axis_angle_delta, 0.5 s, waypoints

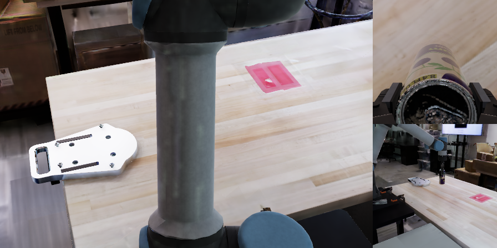R 631 -60 162, 0 0 -100, -62 -79 0, 50. Camera -341 261 890, 71 -24 -66, -32 -95 1

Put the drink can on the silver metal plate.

position: -3.8 23.4 0.0; rotation: 0.00 0.00 1.00 21.5; gripper: 1.0
